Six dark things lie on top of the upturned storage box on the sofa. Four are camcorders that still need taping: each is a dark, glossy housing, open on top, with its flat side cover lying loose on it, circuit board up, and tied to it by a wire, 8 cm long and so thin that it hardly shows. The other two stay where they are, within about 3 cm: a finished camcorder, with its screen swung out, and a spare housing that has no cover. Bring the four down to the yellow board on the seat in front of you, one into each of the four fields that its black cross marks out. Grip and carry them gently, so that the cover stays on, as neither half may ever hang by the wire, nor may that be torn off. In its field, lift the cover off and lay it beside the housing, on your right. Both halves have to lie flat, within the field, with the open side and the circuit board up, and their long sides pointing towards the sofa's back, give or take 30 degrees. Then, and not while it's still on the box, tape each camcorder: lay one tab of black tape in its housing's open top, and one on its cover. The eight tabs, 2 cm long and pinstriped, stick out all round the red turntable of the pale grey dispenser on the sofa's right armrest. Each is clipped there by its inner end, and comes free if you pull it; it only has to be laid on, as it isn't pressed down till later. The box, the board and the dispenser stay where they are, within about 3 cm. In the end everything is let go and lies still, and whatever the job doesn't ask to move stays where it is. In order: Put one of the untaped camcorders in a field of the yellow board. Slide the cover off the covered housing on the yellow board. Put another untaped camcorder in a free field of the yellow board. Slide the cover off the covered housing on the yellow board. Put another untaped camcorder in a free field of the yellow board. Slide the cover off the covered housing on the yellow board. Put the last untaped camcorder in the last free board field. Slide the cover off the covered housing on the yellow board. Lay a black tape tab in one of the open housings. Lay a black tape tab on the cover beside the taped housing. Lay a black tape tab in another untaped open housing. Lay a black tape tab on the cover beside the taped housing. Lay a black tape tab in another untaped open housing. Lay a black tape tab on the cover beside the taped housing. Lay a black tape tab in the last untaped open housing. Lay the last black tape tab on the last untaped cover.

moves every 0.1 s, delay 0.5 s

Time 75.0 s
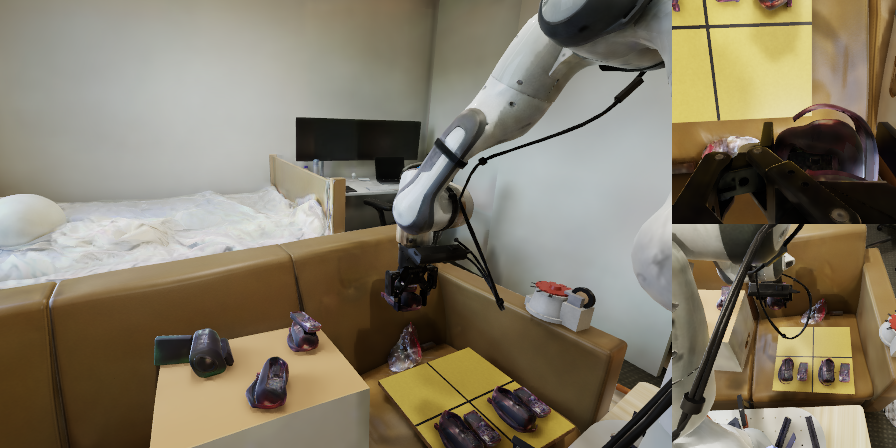C516 R550609437499600492408496461072e592462369

R529522518503499500490
R533527519503500499490
R526522517
R526525517
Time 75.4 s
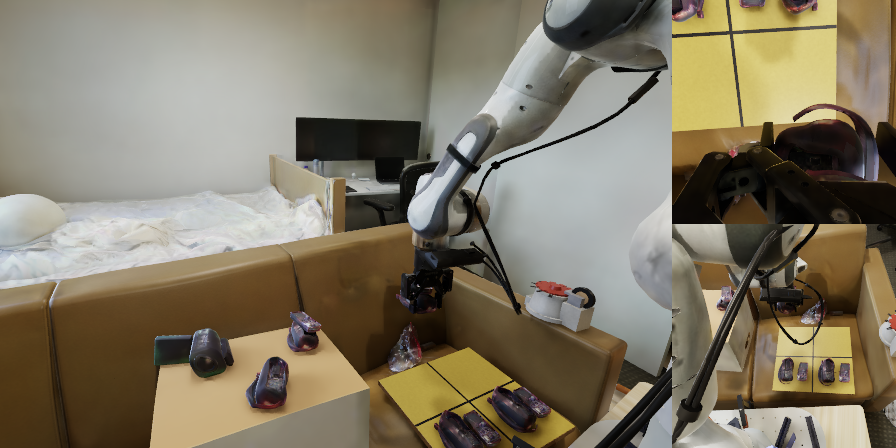C516 R560612439499600493407496463072e595463370

R526528518503499499490
R530532520503499499490
R524526519
R524530520
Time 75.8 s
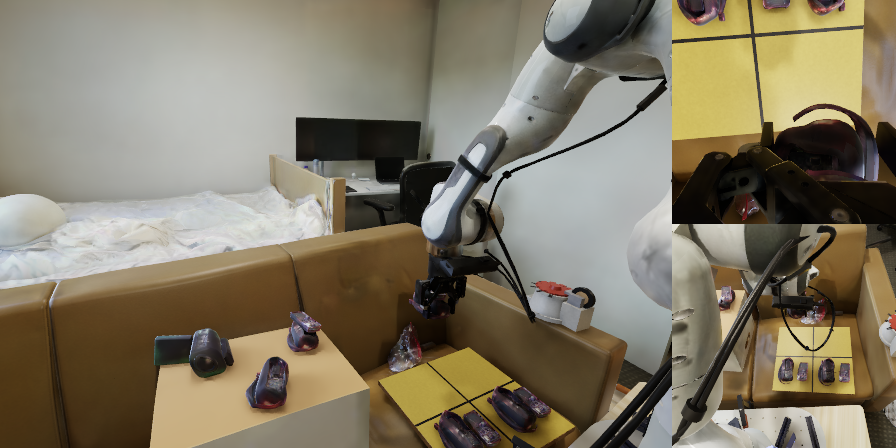C516 R571619441499600494407497465072e598466374

R524533521502499499490
R527537522
R521531520
R521535520503499499490
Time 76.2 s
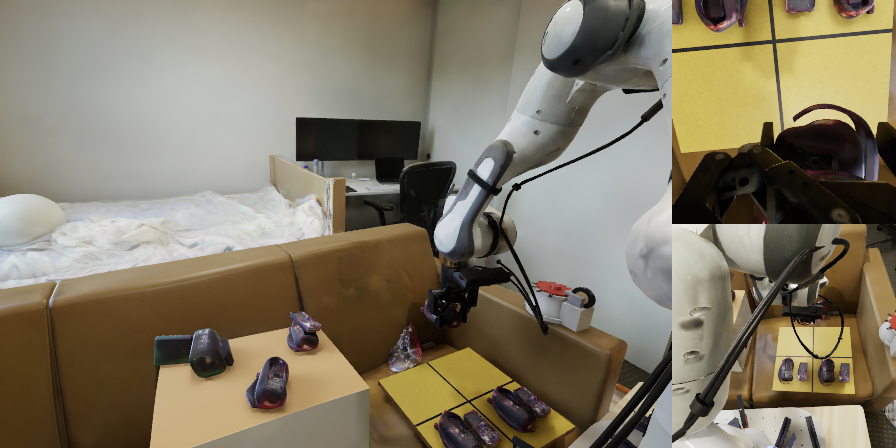C516 R578626441499600495406497466072e600470377

R521538520503499499490
R524542520503499499490
R519535518
R518539518
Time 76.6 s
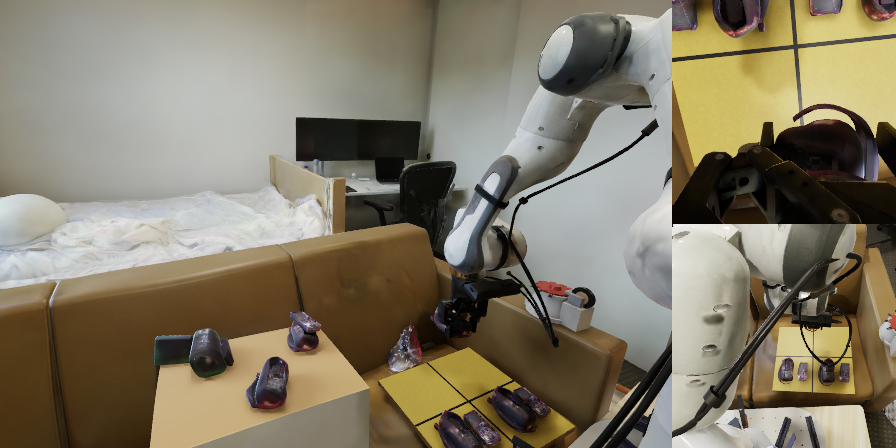C516 R586635443499600495406497467072e603477382

R518542518502499499490
R519546518
R515550517502499499490e499548519
R510550516503499499490e497548518
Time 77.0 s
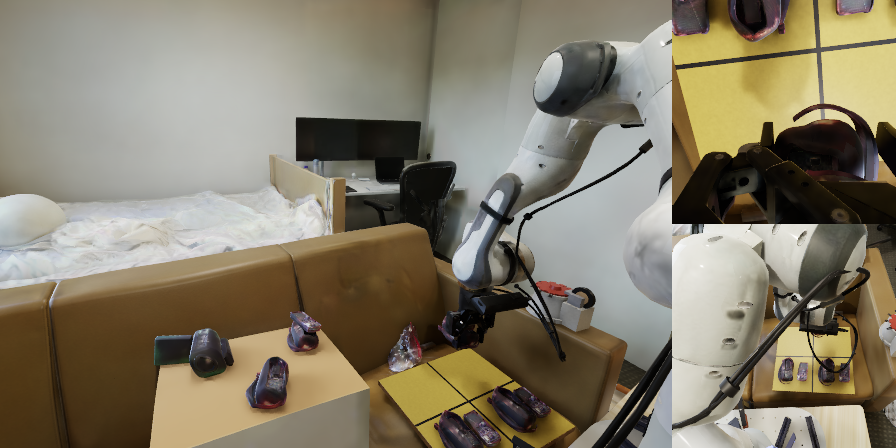C516 R592643444498600496405497468072e605483385

R505546516502499499490
R501536515502499498490
R500530516502498498490
R499525516502498498490
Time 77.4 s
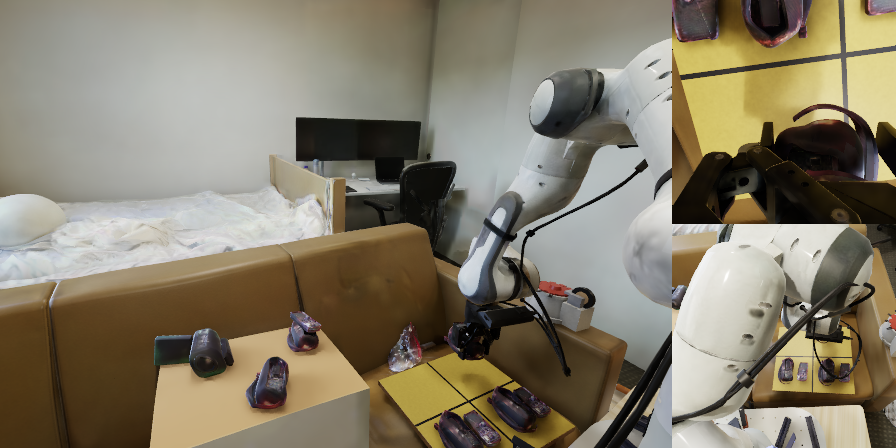C516 R597653444498600497405497469072e607491389

R500523515502498498490
R501521514
R501518513
R501517512
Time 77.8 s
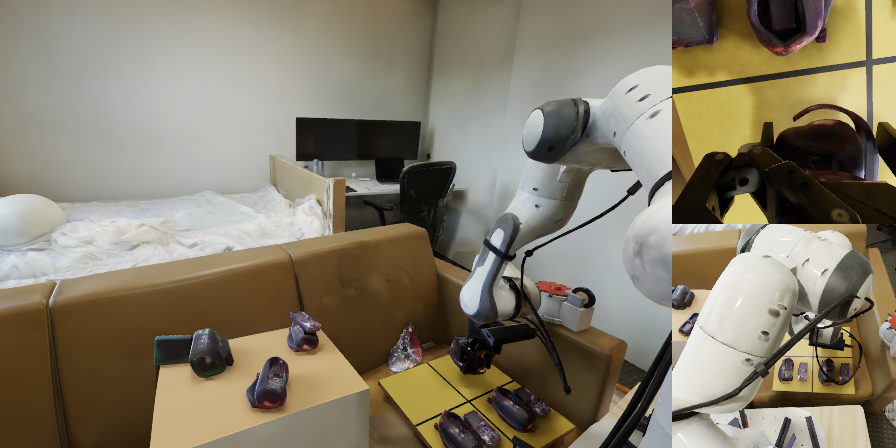C516 R598664445498600498405497470072e608500393

R501516512
R501517511
R501517511
R500514511
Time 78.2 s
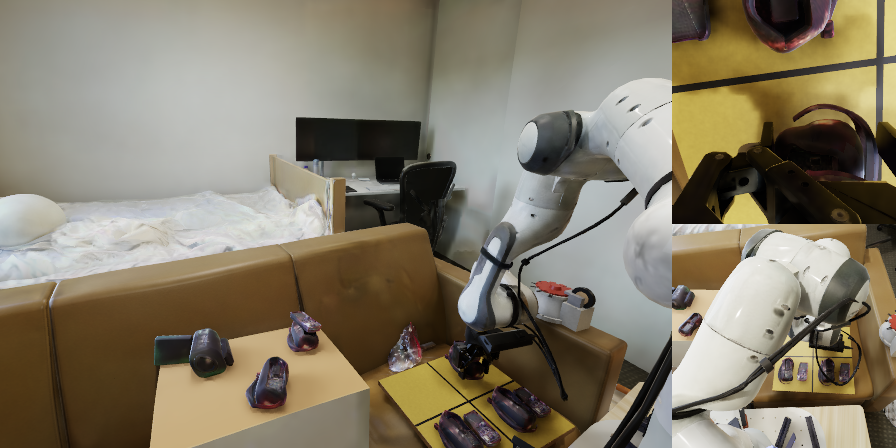C516 R598668445498600498405497469072e607505394

R500512511
R500509511
R501507511
R501507511
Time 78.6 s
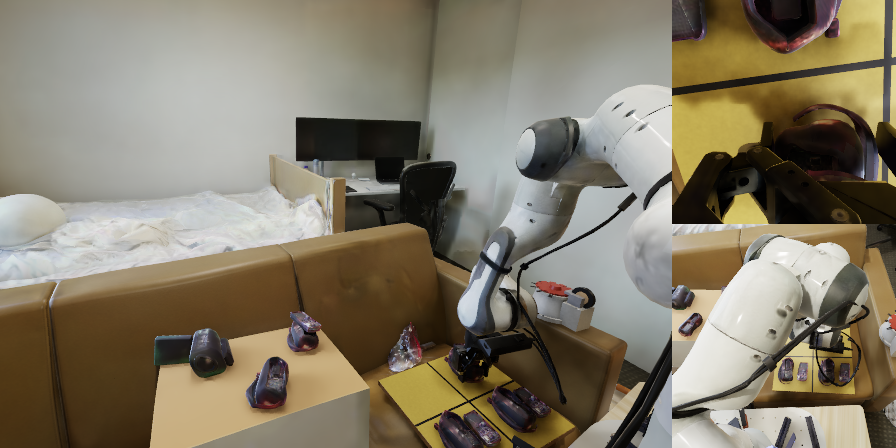C516 R598671445498600498405497469072e607507394

R501507510
R500507508
R500505505
R500503503
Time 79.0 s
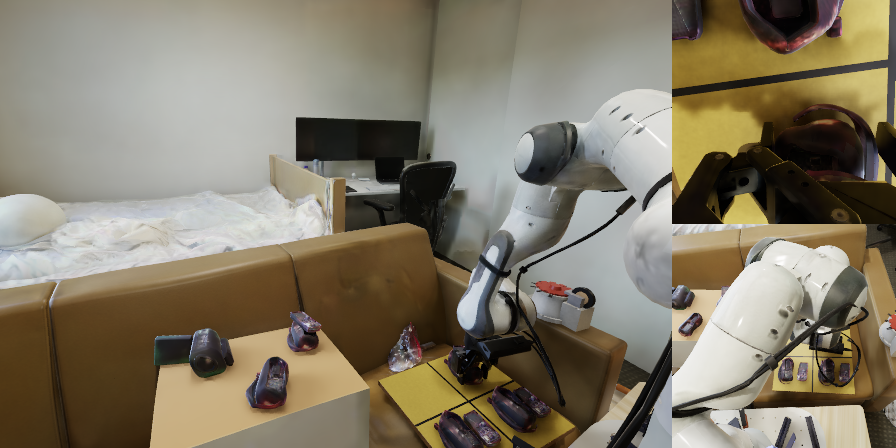C516 R598672446498600498405498469072e607509395

hold
hold
R501498499
R500498498
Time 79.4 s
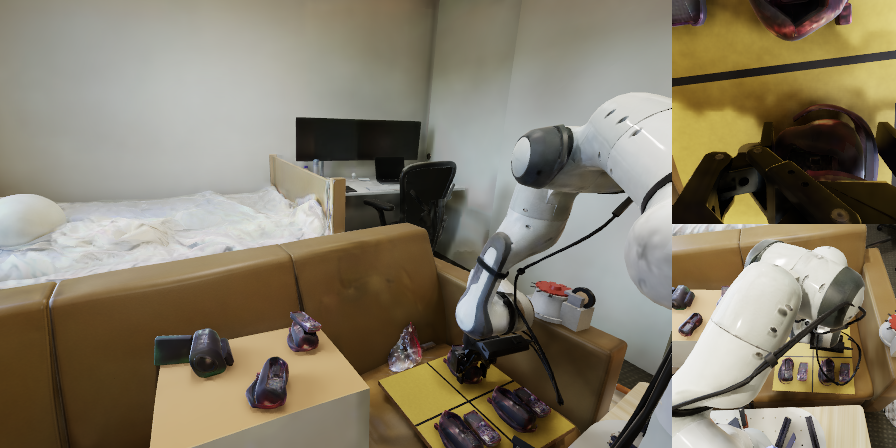C516 R598673448499600499405499468072e606510395

R500498498
R500498498
R500498498
R500498498
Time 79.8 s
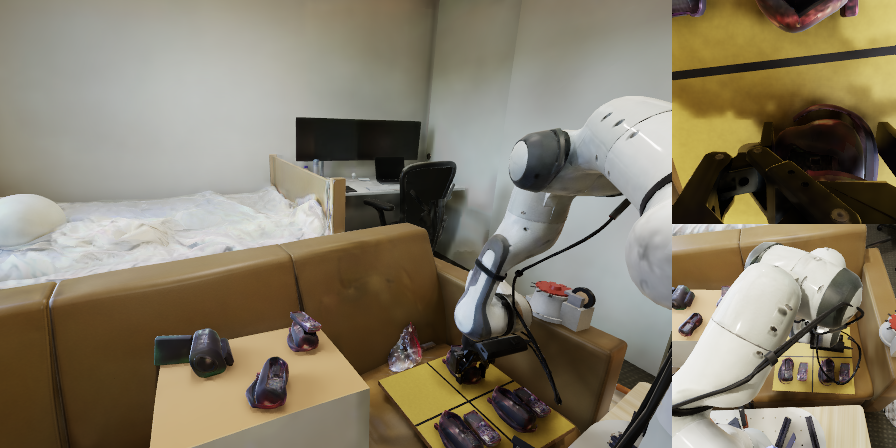C516 R598674449500600500405500468072e605511395

R500498498
R500498498
R500498498
R500498498
R500498498
R500498498
R500498498
R500498499
R499498499499500500514
R499498499499500500513
R499498499500500500513
R499499499500500500507
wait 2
R500493498
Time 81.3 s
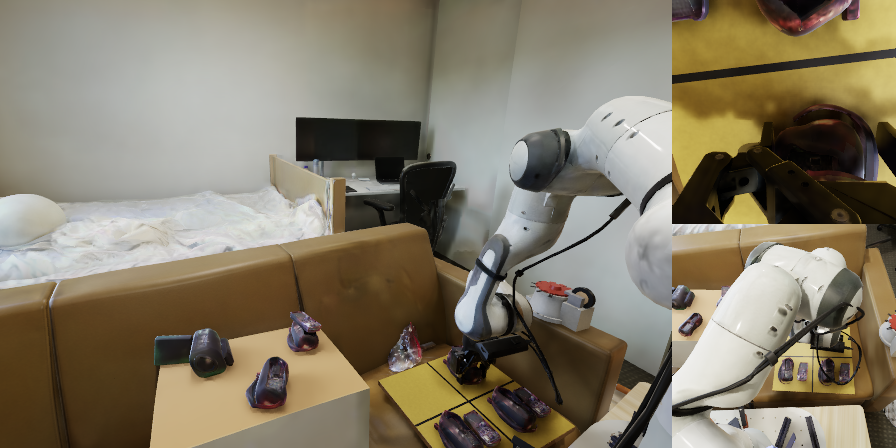C516 R598674448500600499405500468078e605511395

R501484498
R502466495500501501500
R504451493
R503450499499503503500
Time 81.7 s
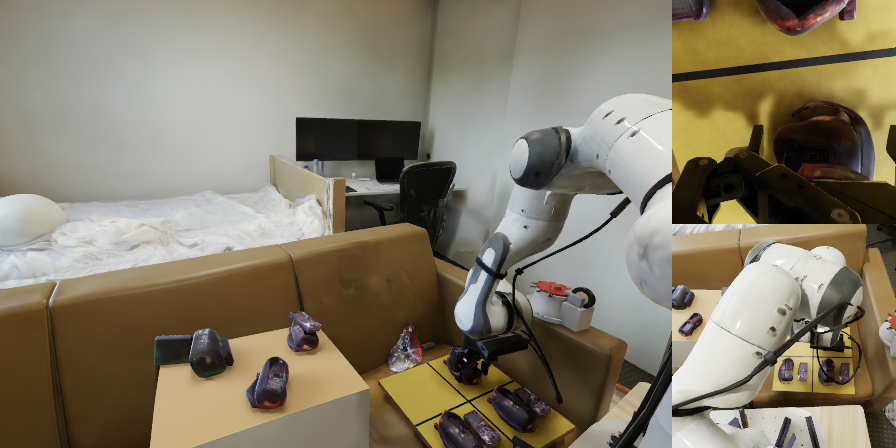C516 R598673448500600499405499468085e605510395

R501454506497503505500
R498469521496505507500
R495484533495505508500
R495496540496505509500
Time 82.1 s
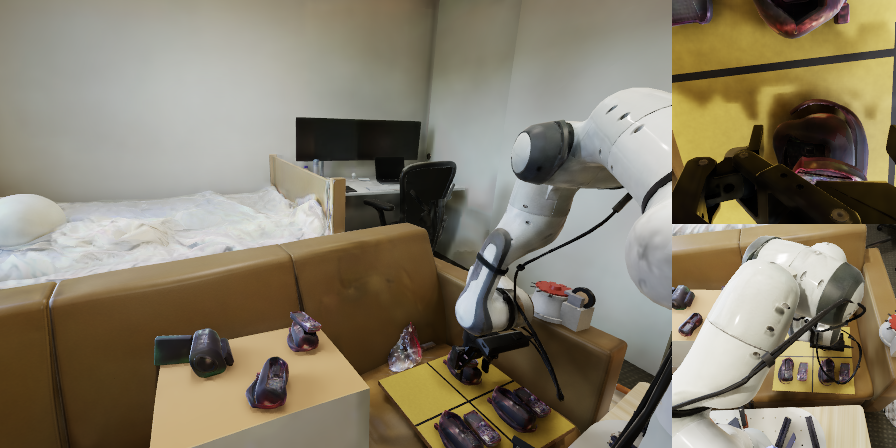C516 R598668448499600499405499468085e607505394

R496505535498503507500
R495515533499503506500
R494522530499502505500
R493525529499502505500
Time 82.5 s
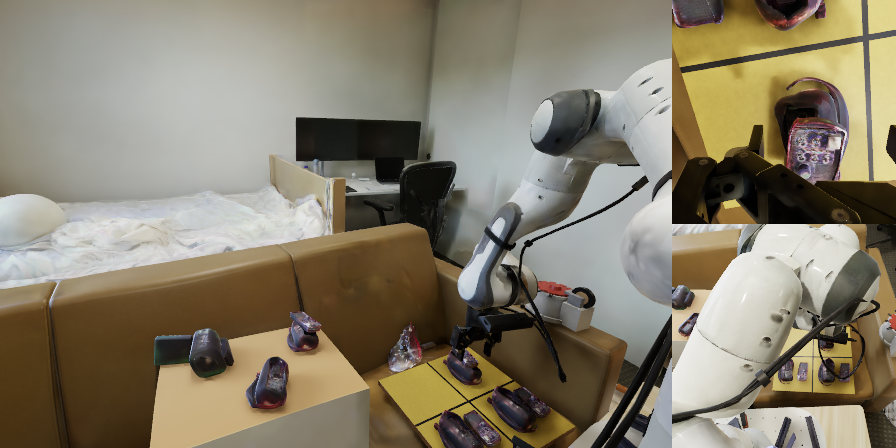C516 R598655451494600495404493474085e612497391

R494524528499502505500
R497521522500501504500
R499521517
R500521512
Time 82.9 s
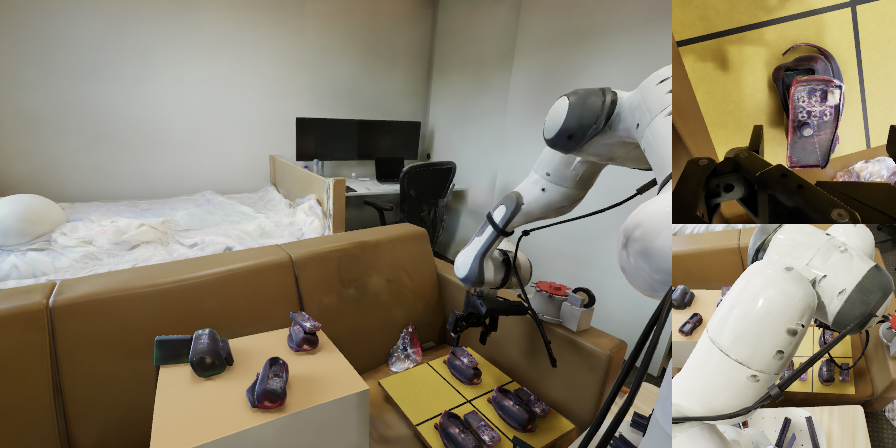C516 R596653459488599493403487479085e616499391

R499522510
R499522508
R499522508500500502500
R499521508
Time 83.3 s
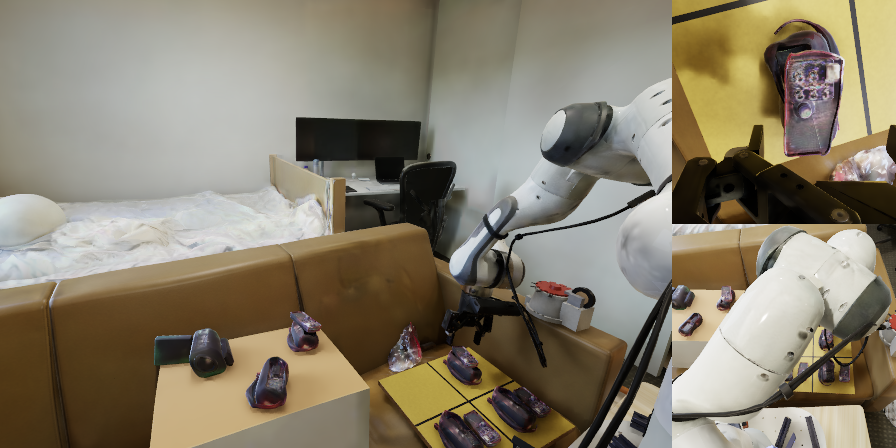C516 R595656463485598491403483481085e616504392

R499518509
R500515509
R500513508
R501512508
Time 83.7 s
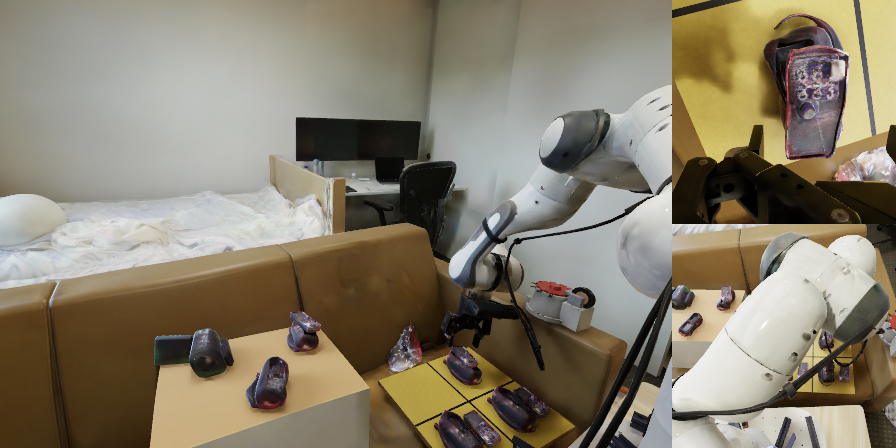C516 R594659463484598491403483482085e617507393

R501511507
R501510507
R501508505
R500505503
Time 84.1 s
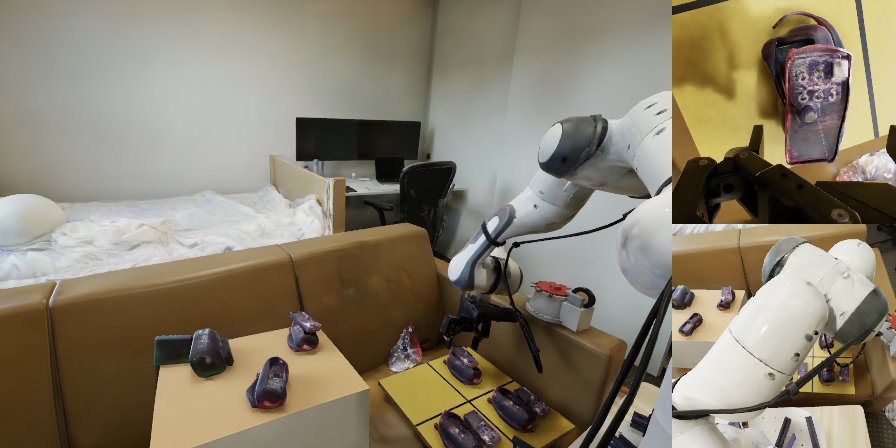C516 R594660463483598491403482482085e617509393

R500501502
hold
R500497500
R500498499
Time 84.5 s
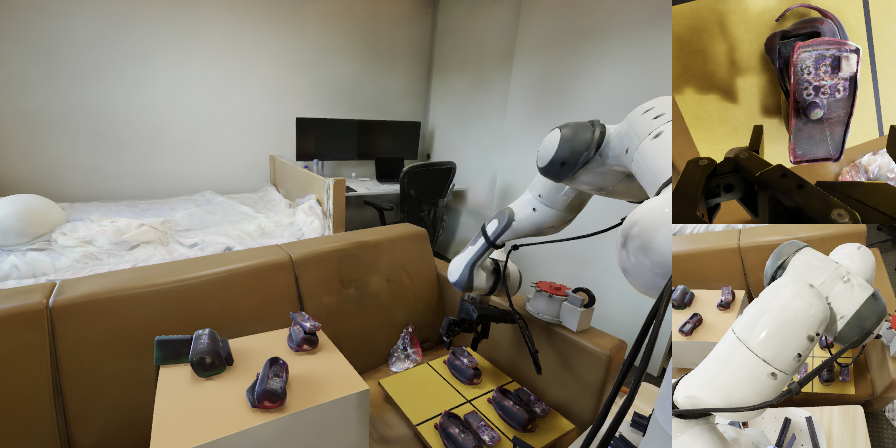C516 R594663465483598491404481482085e617511394

R500498498
R500498498
R500498498
R500498498
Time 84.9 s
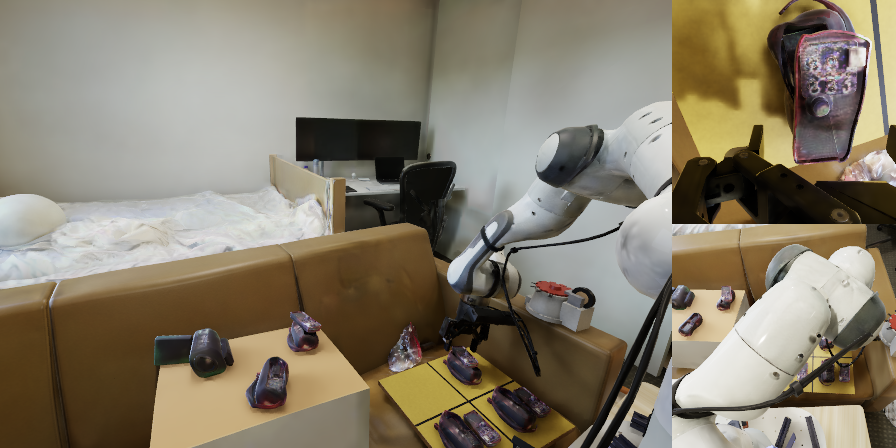C516 R594664466482598492404481481085e617513394

R500498498
R500498498
R500498498
R500498498
R501498498
R501498498
R501498498
R501498498
R501499499
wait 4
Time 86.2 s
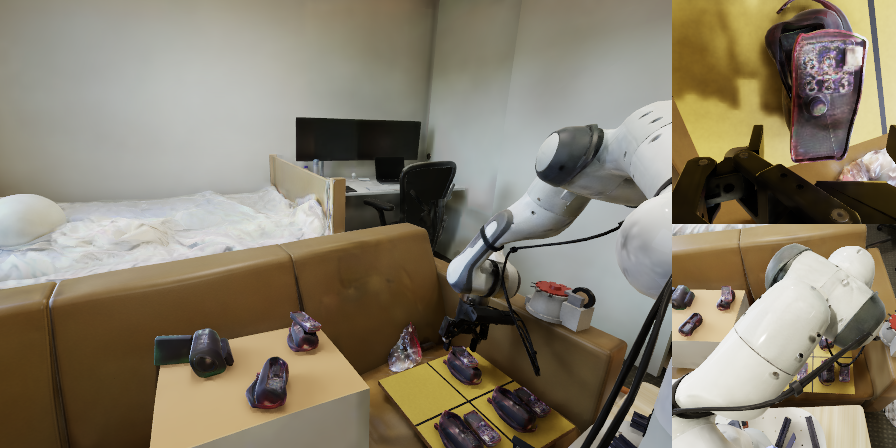C516 R594663465482598491404481481085e617513394

hold
R500500500500500500460
R500500500500500500460
R500500500500500500460
R500500500500500500460
R500500500500500500460
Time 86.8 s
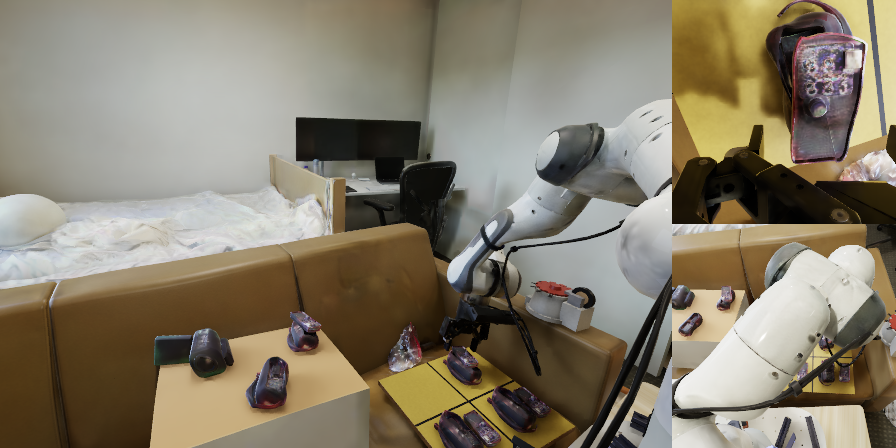C516 R594663465483598491404481481085e617512394

R500500500500500500460
R500500500500500500460
R500500500500500500460
R500500500500500500460
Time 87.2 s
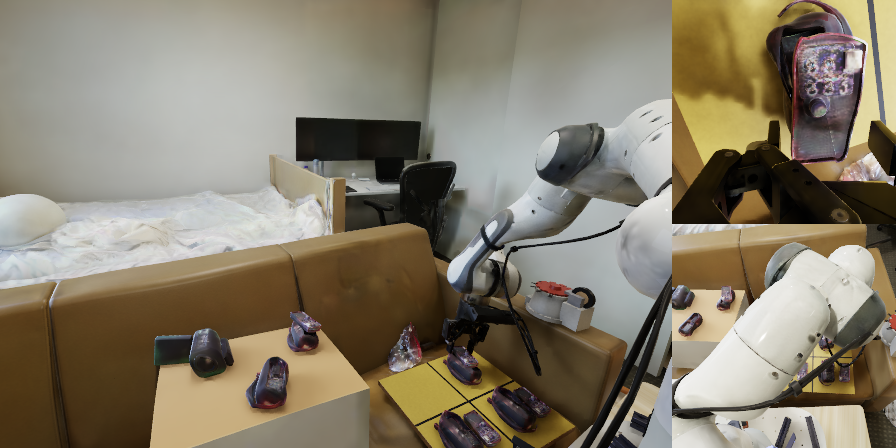C516 R594663465483598491404481481055e617512394

R502496501501500499460
R504491502
R512490506502496497490
R520491508504494494490
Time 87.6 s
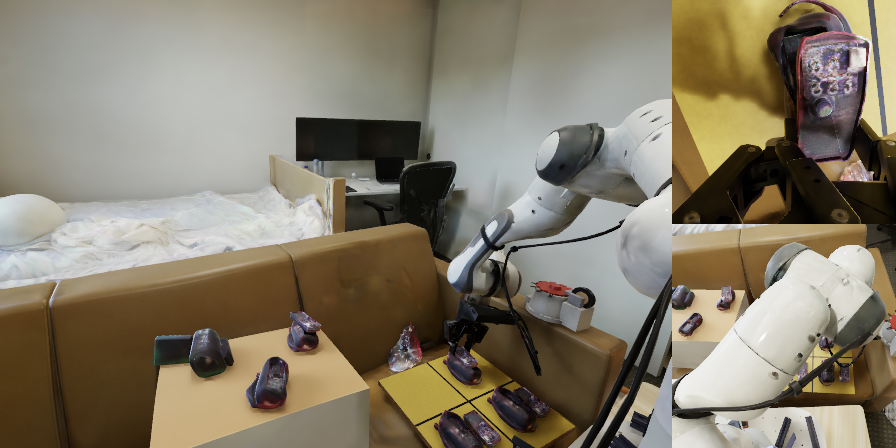C516 R594663465483598491404481481043e617512394

R527495510506490492490
R530499510507488490490
R530504511508487490490
R528507512508486490490
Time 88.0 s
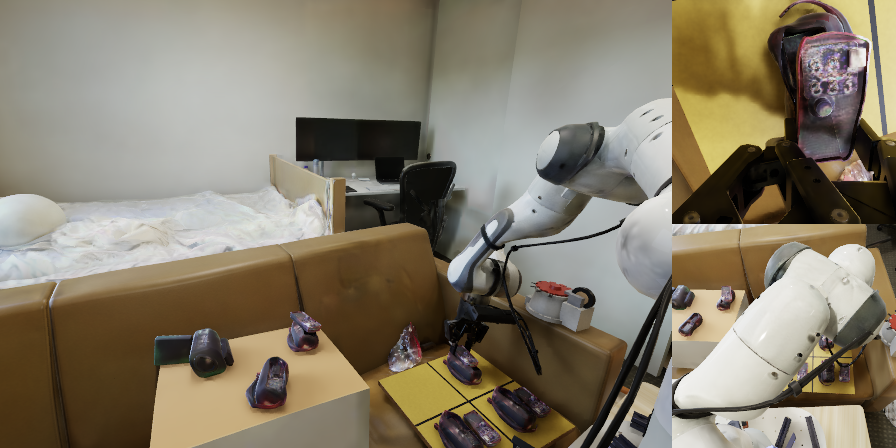C516 R595662466483598492404482481043e616511394

R522515510507489492490
R515520509506491494490
R507521508505493497490
R502524507504495499490
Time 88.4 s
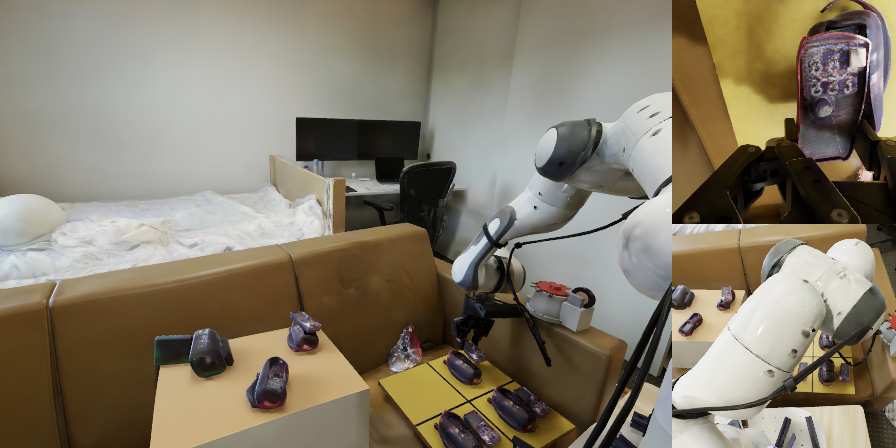C516 R605661469493600495405492471043e615510394

R500525508504496499490
R500525510503497500490
R500524511503497500490
R499521512504497500490
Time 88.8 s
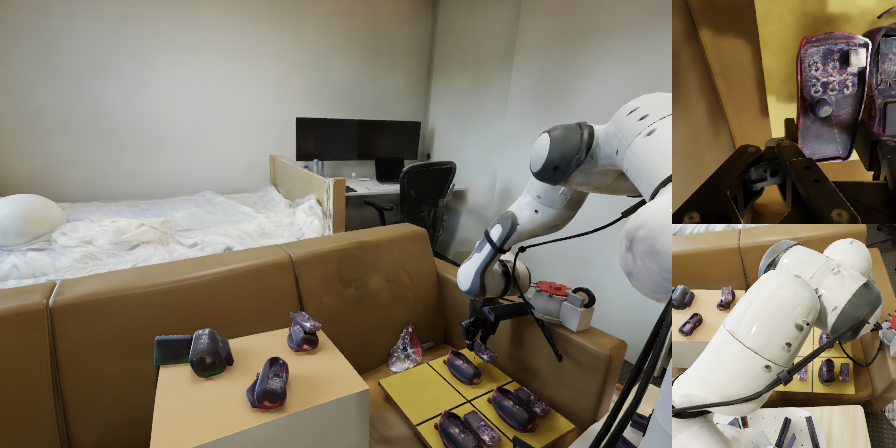C516 R610662469499600498406499465043e614511394

R499520512504497500490
R499520511503497499490
R499520511503497499490
R499519510503497499490
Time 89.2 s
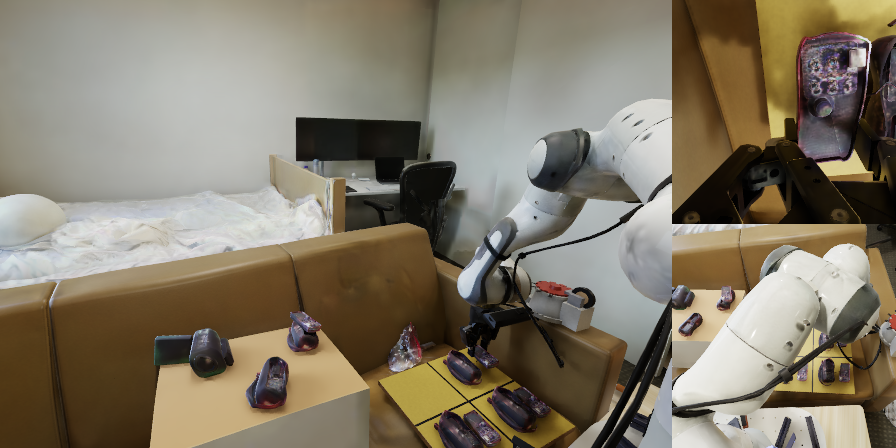C516 R610666468499600498406499465043e614513394

R499517510503497500490
R500514510503497500490
R500513510503497500490
R500511510503497500490
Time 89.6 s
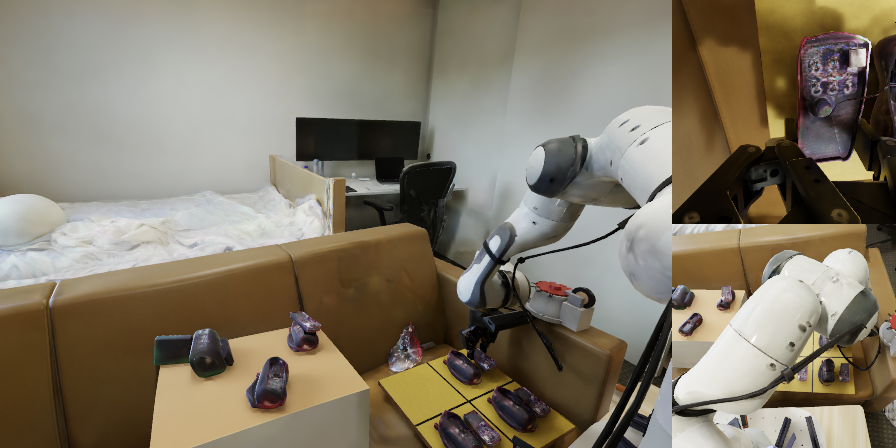C516 R610669469499600498407499465043e613516395

R500511509503497500490
R500510507503498500490
R499508505
R499505503
